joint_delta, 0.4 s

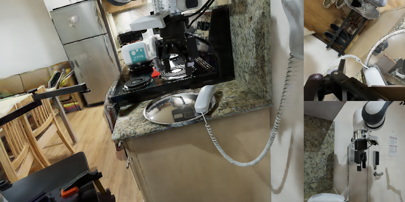R joints 6 12 5 -120 -1 129 1, 544 115 206, -8 1 -100, -17 99 2, 88. Camera 232 -387 385, 35 85 -39, 85 -46 -24

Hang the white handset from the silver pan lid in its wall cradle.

R544769513835426408414500
